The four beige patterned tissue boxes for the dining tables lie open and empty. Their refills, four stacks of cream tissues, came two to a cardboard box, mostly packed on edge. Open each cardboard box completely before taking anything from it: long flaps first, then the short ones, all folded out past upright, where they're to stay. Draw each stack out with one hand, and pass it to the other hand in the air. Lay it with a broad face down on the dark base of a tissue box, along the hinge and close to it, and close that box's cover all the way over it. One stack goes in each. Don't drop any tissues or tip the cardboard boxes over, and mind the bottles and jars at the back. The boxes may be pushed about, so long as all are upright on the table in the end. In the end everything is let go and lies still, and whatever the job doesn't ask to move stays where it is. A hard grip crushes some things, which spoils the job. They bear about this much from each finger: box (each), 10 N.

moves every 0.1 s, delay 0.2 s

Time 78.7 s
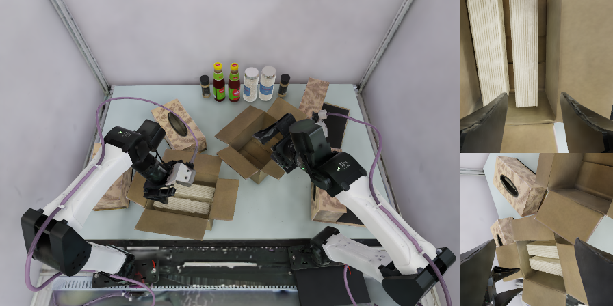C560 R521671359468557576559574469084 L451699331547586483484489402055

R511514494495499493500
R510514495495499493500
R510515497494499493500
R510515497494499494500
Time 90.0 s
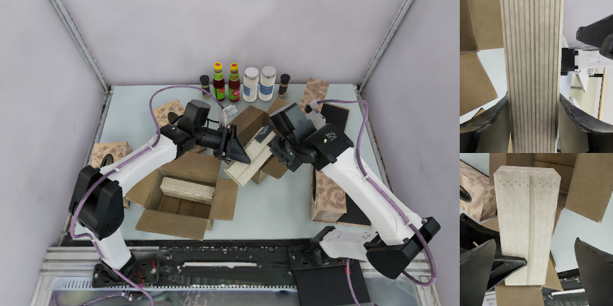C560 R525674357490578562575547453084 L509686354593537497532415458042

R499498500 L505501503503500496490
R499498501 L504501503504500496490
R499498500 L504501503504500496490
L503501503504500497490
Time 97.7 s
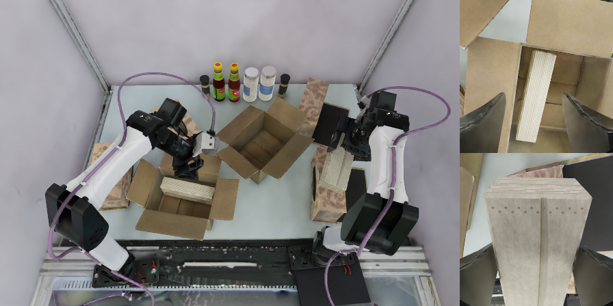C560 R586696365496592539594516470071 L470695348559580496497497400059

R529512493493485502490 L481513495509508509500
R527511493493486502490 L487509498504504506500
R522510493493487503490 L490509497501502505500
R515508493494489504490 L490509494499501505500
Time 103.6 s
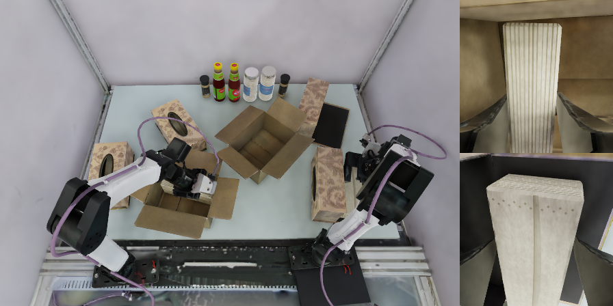C560 R603735357479593529596525489083 L465729347551586498477512404045

R499503499 L495503495497498502492
R500494498 L496498495498498502490
R502485499 L496493494
R503476499 L495481492
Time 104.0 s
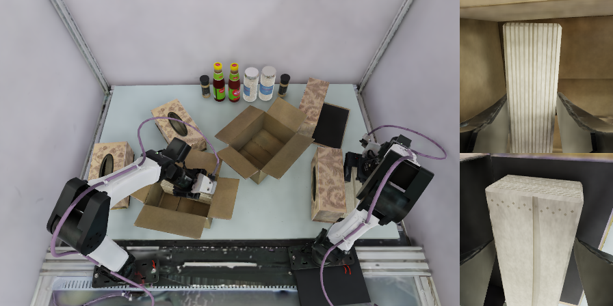C560 R603736357479593529596525489083 L465729346551586498477512403045

R505468500 L495470491
R508454502501500496500 L497457495500500501493
R510444500500500493500 L502444504504501499493
R512436498500499490500 L508428515509501496493
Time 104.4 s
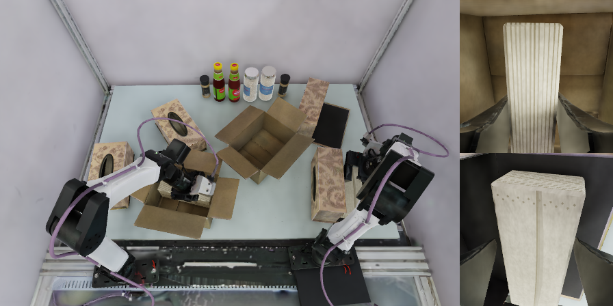C560 R603732357478594527596526489083 L462729340547588490479500402042

R513433495499500489500 L509420517511501495490
R511436491497500489500 L507418513510501495490
R510438488496500489500 L504420509508501496490
R506455488496500492500 L503439505507502497490
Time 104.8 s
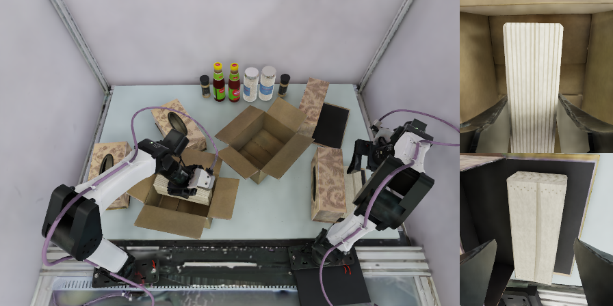C560 R608715360485594531598519489083 L463713343548587492479503402042

R502470488496499494500 L502457503507502497490
R499484489496499496500 L501473502506502498490
R500488491497499496500 L503476505507502497490
R502488495499499495500 L505476508509502496490
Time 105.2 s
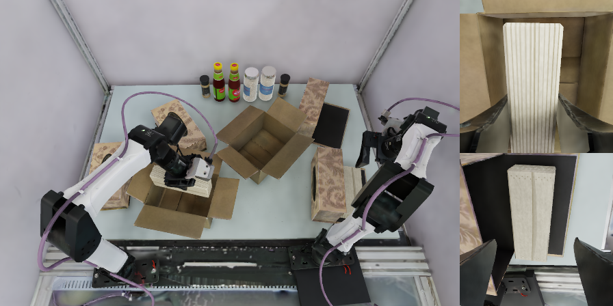C560 R609706358489595528598515488083 L463704342547588490479501402042

R503488497500499495500 L506475512511502495490
R503488498501499496500 L506476512511502495490
R502490499501499496500 L505481510509501496490
R502494500 L504489507506501498490
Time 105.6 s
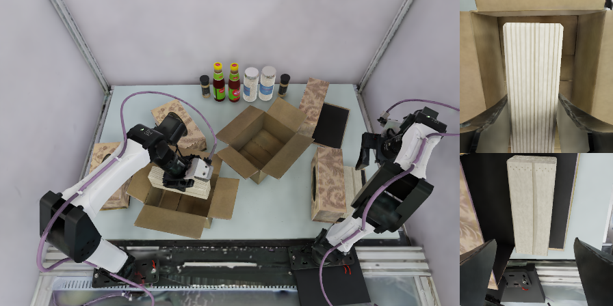C560 R609705357490596526598513488083 L463701342548587492479503402042

L503498504503501499490
L502503503
R500502501 L502503502
R500502501 L502503502
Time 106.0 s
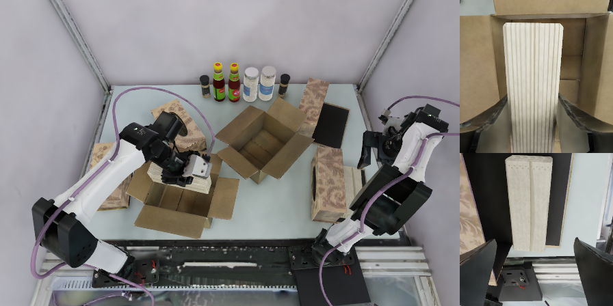C560 R609703356493596527599511489083 L463697343550587497479508403042

R500502501 L501503501
R500502501 L501503500
R500502501 L500504499
R500502501 L500504499
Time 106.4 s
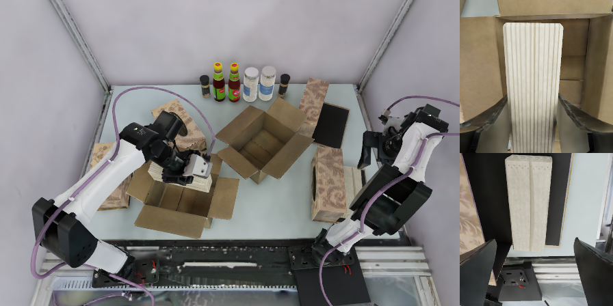C560 R609703356493596527599510489083 L464697344550586498478510403042

L499504499
L499504498
L499504498
R486503501503502499492 L504492502494495498490
R472504502507503498492 L508481506489490494490
R459503501509505497484 L516473512484485491490
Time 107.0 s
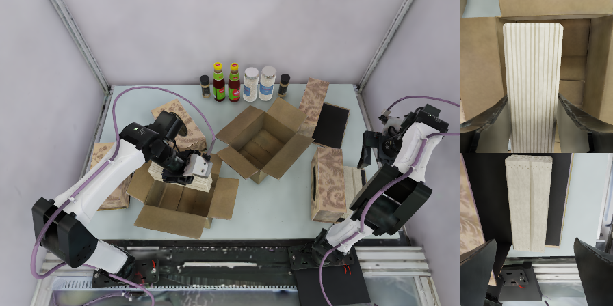C560 R609703357493596527599510489081 L464697345550586498478510403042

R456498501512508495484 L521467517482482487490
R459495504514510494484 L524469517480480486490
R461498505513512494484 L526474515478479485490
R462500505513513495484 L528477515477479485490
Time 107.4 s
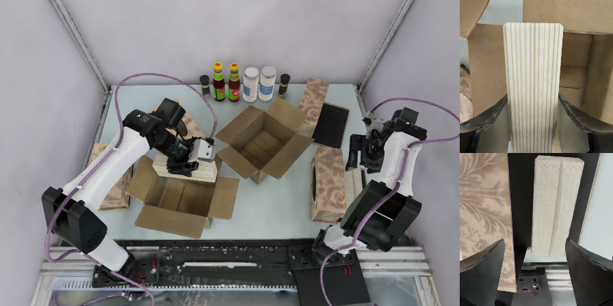C560 R594704356496594535599508491059 L469691352557582497492502400042

R463501506512514496484 L529477516477479484490
R464501505513515496484 L530477519477479484490
R465501506513515496484 L530476521477479483490
R466504506513516495484 L532476524478479483490
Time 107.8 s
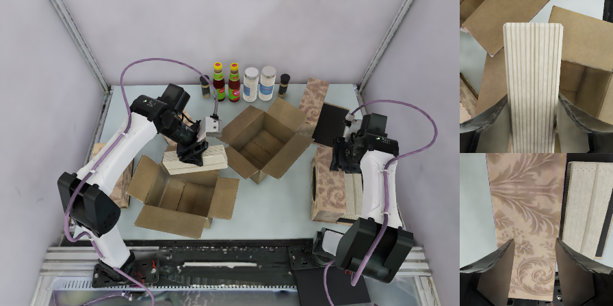C560 R579703356501589545599504488037 L477688358566575494510484402042

R467506507514517495484 L533476526479479482490
R473515507514518495484 L534476527480479482490
R479522508515519495487 L534476528480479481490
R495531508512517497490 L535475530481480481490
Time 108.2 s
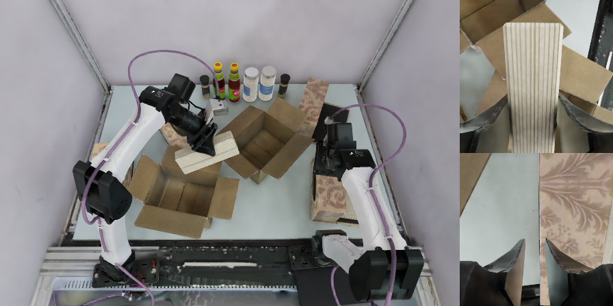C560 R564706355507584553599501486014 L486686366574567496526466410042

R506535510510515498492 L535475531482480480490
R519521510509513500500 L536475532482480480490
R525506510509510500500 L536475532482480480490
R533489510509508500500 L537476532482481480490
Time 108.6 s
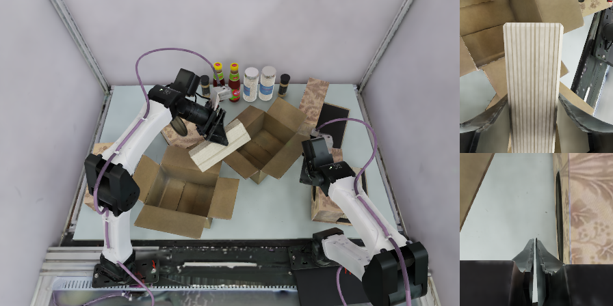C560 R561717354514582555598498478000 L494685374581558502539448424042

R536483506507504500500 L538478532483482480490
R538484501504501499500 L538479532484482480490
R539483499 L538479532484482480490
R540483498501498498500 L536487529484482480490
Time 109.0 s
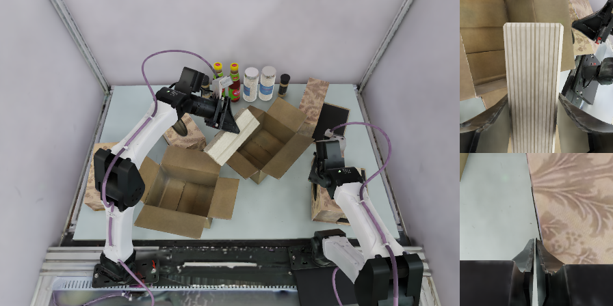C560 R571714356518579559595502469000 L502685384587549511546432443042

R539483496501497498500 L534497527484482481490
R539487495500496498500 L523499520488486485490
R538490495500495499500 L515494515494491489490
R538493496500494499500 L509486511499495492490
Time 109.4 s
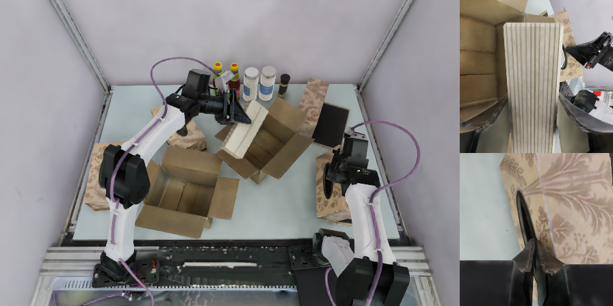C560 R584710355520578559594501467000 L511687390590540519544418463042

R538494497501494499500 L506481508502497493490
R537496498501494499500 L504483506503498494490
R537495500502494499500 L504484505503499495490
R532487502503494499500 L503487504503499496490
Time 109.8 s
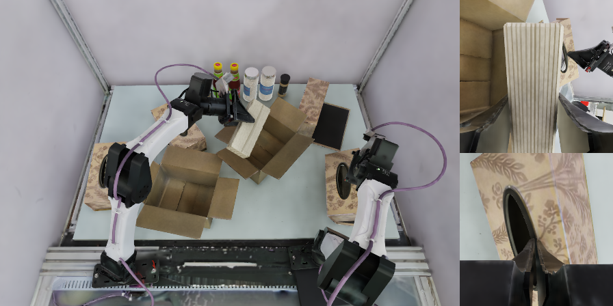C560 R597709352520580557594501466000 L512687392590537521542415467042

R526480503504494499500 L502490502502500498490
R506470507506495501540 L501492501
R488466508507496503540 L500494500
R471469508506498506540 L500494500
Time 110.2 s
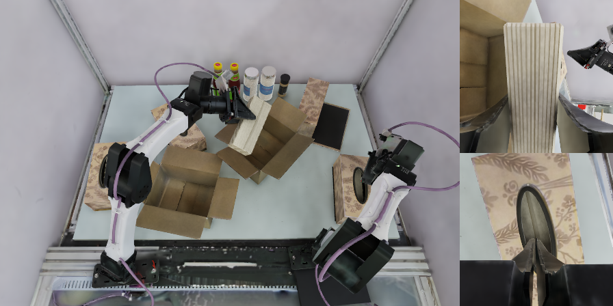C560 R607705352519579559595500468008 L513685393591534523540415467042

R461472508506499507540 L500494500
R456475508507501508540 L500495500
R458478507506504508529 L500495500
R461480506506506508508 L500497499
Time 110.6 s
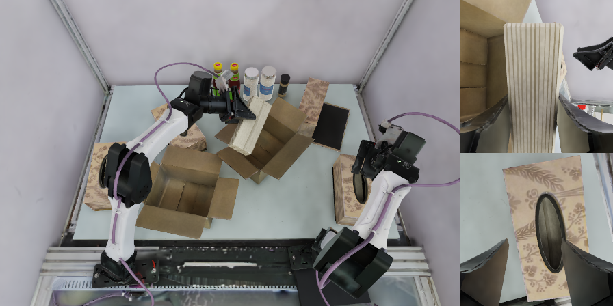C560 R597697355513576564596505474077 L513685393591534523540415466042

R463480507506507508500
R464481508506508508500 L500502498
R465481508506509508500 L499502498
R465481509506509508500 L500501498
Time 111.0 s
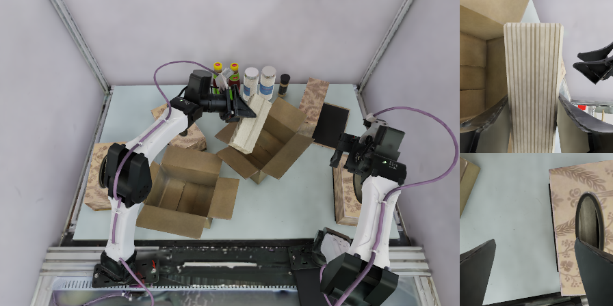C560 R582692357506574567596513477084 L513684394591533523540415465042

R466481509506510507500
R467480510507510507500
R468480511507511507500
R469480512508512507500
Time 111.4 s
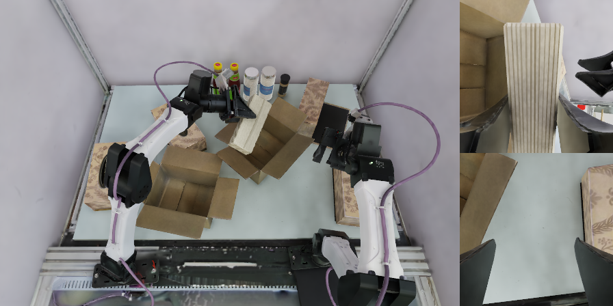C560 R568688359501572569596520478084 L513684393591534523540415466042

R469480513508512507500
R469482514508511508500
R469482516508512508500
R469481518509512508500
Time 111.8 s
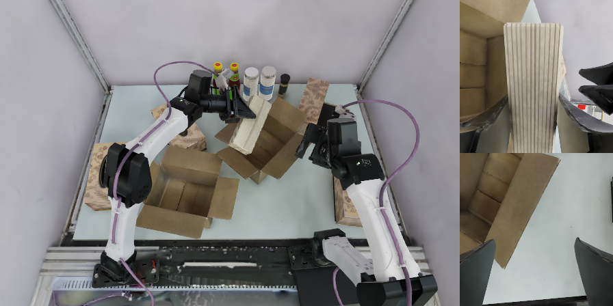C560 R555685361498570572594526478084 L513684393591534523540415466042

R467478520510511508500
R467477521511511508500
R467477522511511508500
R466477522512511509500
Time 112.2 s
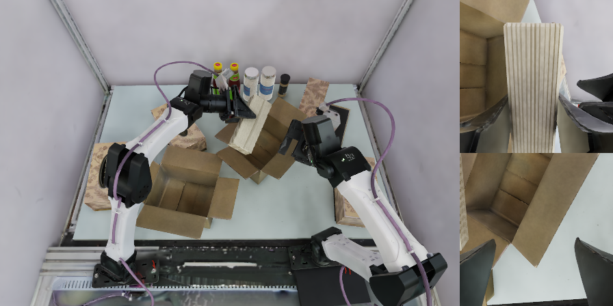C560 R542682363496568573592531477084 L513684393591534523540415466042

R465477523512511509500
R464477522512511510500
R466477522511510510500
R477479520510510508500
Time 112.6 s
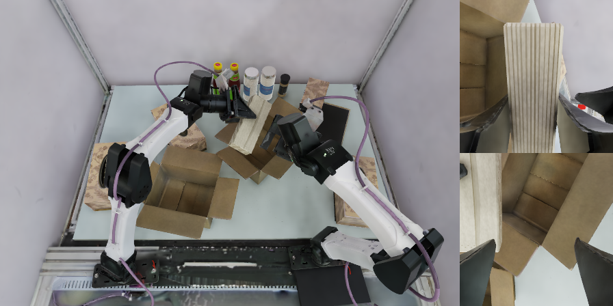C560 R529679366494564577590536477084 L513684393591534523540415466042

R482481519509509508500
R484482517509509507500
R483483516509508507500
R484484515508507506500
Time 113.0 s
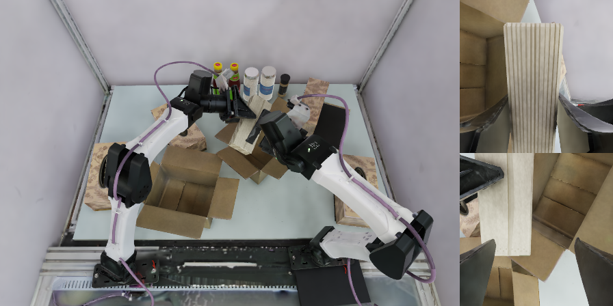C560 R521677369493561579588541476084 L513684393591534523540415466042

R490485513507507505500
R495489513507506505500
R498492513506506504500
R498497512506506503500
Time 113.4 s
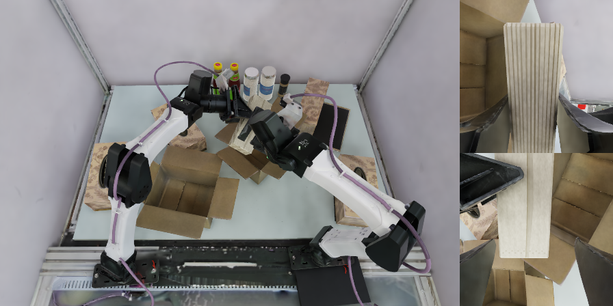C560 R516676370493559581586544476084 L513684393591534522540415466042

R499501512505505502500
R498504512504505502500
R499507511503505502500
R501507509503505501500
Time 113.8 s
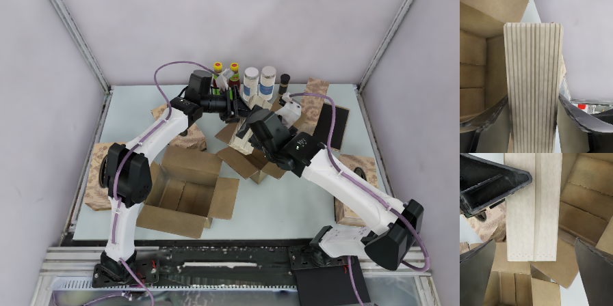C560 R514675372492556582585547476084 L513684393591534522540415466042

R502506508503505501500
R503503507503505501500
R503502507503505501500
R504502506503505500500
